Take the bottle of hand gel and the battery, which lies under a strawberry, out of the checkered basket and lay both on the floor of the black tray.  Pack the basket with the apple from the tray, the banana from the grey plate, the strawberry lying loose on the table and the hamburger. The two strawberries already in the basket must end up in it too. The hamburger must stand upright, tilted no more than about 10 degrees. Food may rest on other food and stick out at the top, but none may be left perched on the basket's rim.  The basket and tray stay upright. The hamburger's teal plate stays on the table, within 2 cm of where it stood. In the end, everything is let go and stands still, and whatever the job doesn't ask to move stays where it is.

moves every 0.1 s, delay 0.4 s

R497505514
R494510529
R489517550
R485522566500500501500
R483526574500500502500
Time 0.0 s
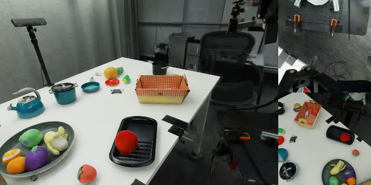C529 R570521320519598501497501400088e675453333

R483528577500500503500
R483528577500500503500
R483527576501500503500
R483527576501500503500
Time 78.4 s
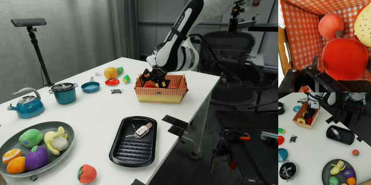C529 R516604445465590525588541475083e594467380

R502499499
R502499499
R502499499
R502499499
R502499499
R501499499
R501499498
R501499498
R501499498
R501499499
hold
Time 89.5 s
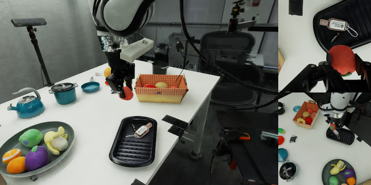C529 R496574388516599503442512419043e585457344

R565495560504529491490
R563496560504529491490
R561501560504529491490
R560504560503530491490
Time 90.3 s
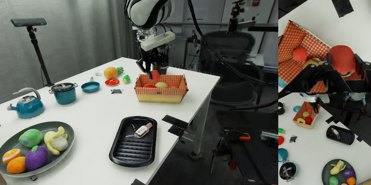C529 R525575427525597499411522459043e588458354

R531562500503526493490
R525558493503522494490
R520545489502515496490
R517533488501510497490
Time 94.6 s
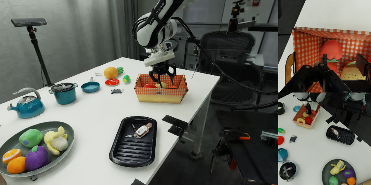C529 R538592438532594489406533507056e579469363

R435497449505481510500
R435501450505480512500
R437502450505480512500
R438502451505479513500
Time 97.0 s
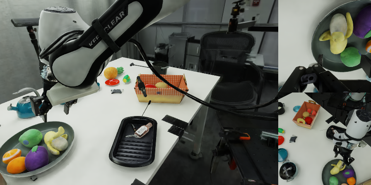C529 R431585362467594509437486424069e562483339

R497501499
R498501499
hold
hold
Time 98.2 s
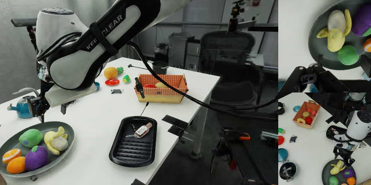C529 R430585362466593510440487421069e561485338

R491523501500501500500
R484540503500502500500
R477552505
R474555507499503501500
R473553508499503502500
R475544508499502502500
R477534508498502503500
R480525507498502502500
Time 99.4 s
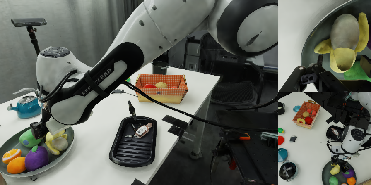C529 R422609364467593513439489421069e553508339

R498501501496503499500
R500497502497502499460
R502495502497502499460
R503496501497502499460
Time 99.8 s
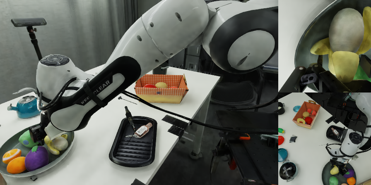C529 R419612364465593513440488421069e552514340

R504497500497502499460
R504498499497502499460
R504498499497502499460
R504498499497502499460
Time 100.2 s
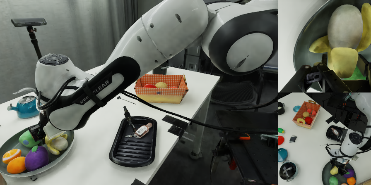C529 R419611365465593513439488422047e552515341

R504498499497502499460
R504498499497501499490
R504498499497501499490
R504498499
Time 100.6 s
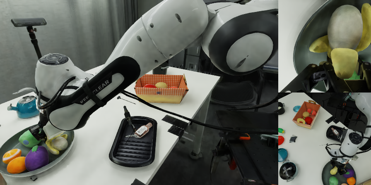C529 R419611365465593513439488422041e552515341

R503499499
R503499499
R502500499
hold
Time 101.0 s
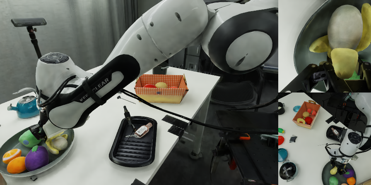C529 R419611365465593511437486423041e552514341

hold
hold
hold
hold
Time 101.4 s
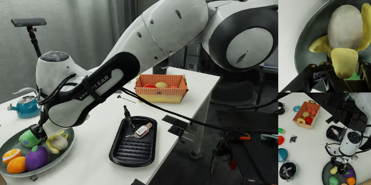C529 R419611365466593511437486424041e552513341

hold
R502490501
R504481502
R509464504
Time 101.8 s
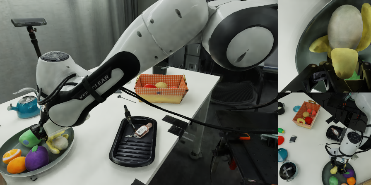C529 R420611365466593511437486423041e552513341

R513452506
R521438510501506499490
R529429513501512497490
R543431522501518495490
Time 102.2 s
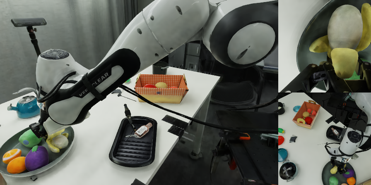C529 R420608365466593511438486423041e553510341

R554436527501521494490
R565455537502523494490
R573470544502524494490
R577486549502524495490
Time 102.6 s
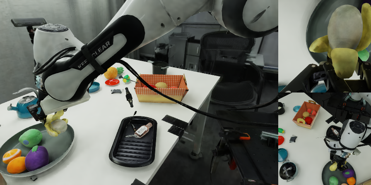C529 R423591368466593512434486426041e557496341

R578495550503523495490
R576498550504523495490
R573497550504523496490
R570495549504522497490
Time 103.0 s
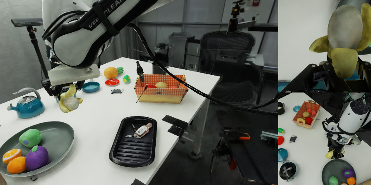C529 R439576380475595518419490442040e565479339

R568494549504522498490
R566493550505522498490
R565492550505522498490
R563492550505522497490
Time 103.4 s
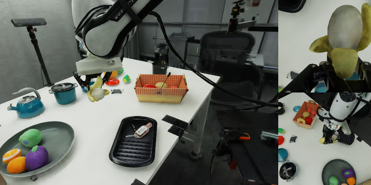C529 R462576396486596523408496462040e573468340

R563491550505521497490
R562491550505521497490
R562491551505522496490
R562492551504522496490
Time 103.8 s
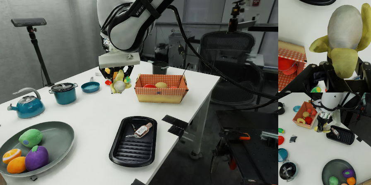C529 R484576411496596526401500483040e579462342

R562494553505522496490
R562499554505522496490
R562504553505522496490
R561513550505520496490
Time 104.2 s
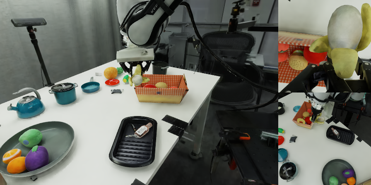C529 R504576426506596527400505505040e584459344

R559521548505518496490
R549529542506512497490
R539535538506507498490
R525534530506503500490
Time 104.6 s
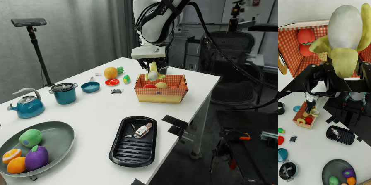C529 R525578440516595525404509526040e586458348

R515532524506501500490
R505525519505500501490
R499520516504499501490
R494511516504499502490
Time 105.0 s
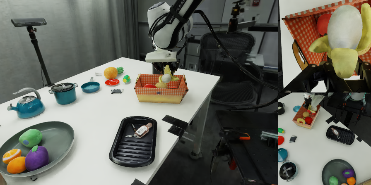C529 R545588449523595523409513539040e585460353

R491505516504499502490
R490500515504499502490
R489499515504499502490
R489499514504499502490
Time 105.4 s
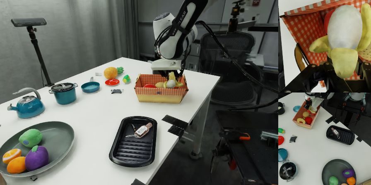C529 R550595450524594524409513540040e582462355

R489499514504499502490
R491499513503499501490
R493500510
R495500508
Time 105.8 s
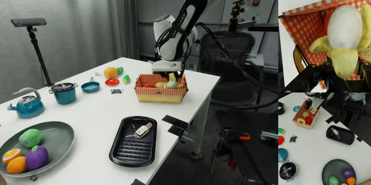C529 R550596451524594524409512540040e582463355

R497500505
R499500502
hold
hold
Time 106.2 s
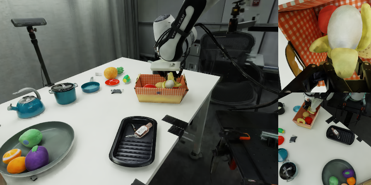C529 R548596453522594527409510539040e581464356

hold
hold
hold
hold
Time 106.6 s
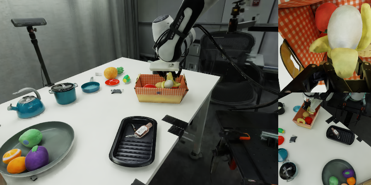C529 R547596455522594528408510539040e580465356

hold
hold
hold
R501499499500500500520
R501499499500500500520
R501499499500500500520
R501499499500500500514
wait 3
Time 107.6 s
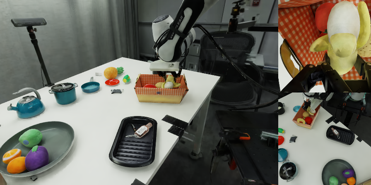C529 R547596455522594528408510539056e580465356

hold
hold
hold
hold
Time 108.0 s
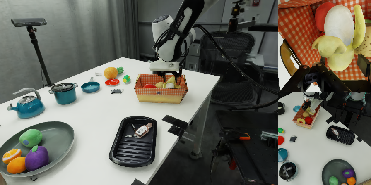C529 R547596454522594527408510539060e580464356

hold
R499492496
R497484494
R494471491
R493461488
R493447486
R494438486
R497434489
R499435493
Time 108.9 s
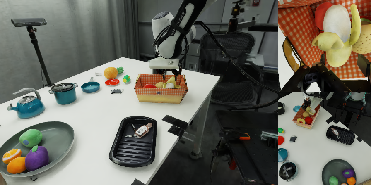C529 R546592454521594528408509539060e583462355

R500443496
R500452498
R499469498
R498483499
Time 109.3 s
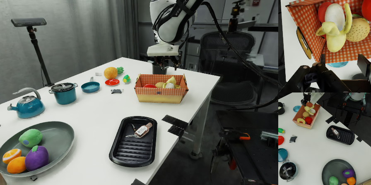C529 R544575451521594528408509539060e591455351

R497492500
R497496501
R497497501
R497497501
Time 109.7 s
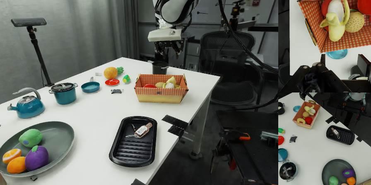C529 R544562450520594527408508539060e600450350

R497497502
R498497503
R499499504
R500500504
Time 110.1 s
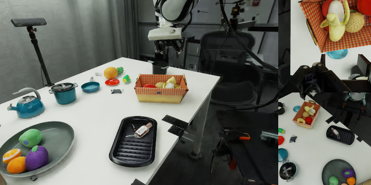C529 R544561449520594526408509539060e601449350

R500501503
hold
hold
hold
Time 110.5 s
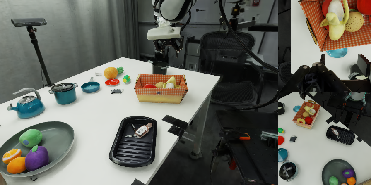C529 R544560450522594527408510539060e601449350

hold
hold
hold
hold
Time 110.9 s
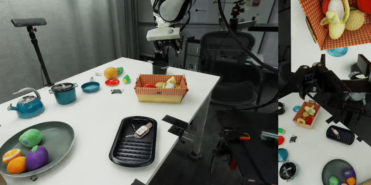C529 R544560450523593528409510539060e599450350

hold
hold
hold
hold
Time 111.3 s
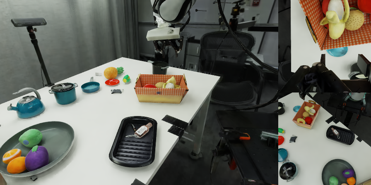C529 R544560450523593528409510539060e599450350

hold
hold
hold
hold
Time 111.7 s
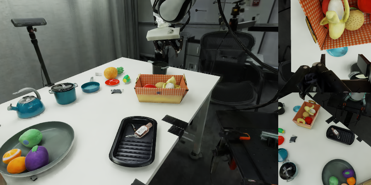C529 R544560450523593528409510539060e599450350

done
